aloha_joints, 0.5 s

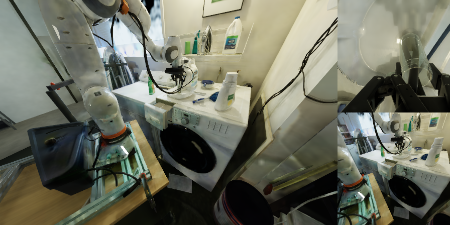R joints 9 3 9 -125 3 144 -13, 577 201 175, 23 12 -97, -49 87 0, 46. Camera 78 -484 446, 39 73 -56, 86 -51 -6
[0.162, 0.049, 0.160, -2.177, 0.049, 2.510, -0.235, 0.52]

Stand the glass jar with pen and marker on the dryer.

[0.165, -0.012, 0.153, -2.115, 0.058, 2.385, -0.237, 0.06]
